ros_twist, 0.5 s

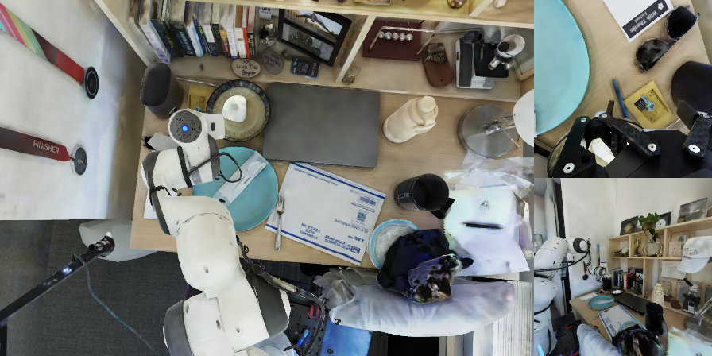R 596 367 88, 16 18 -97, 45 86 24, 88. Camera 392 91 1285, 9 2 -100, 22 -97 0

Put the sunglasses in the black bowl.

twist: {linear: {x: -0.067, y: 0.095, z: -0.029}, angular: {x: 0.17, y: 0.18, z: -0.66}}
gripper: {position: 0.088}
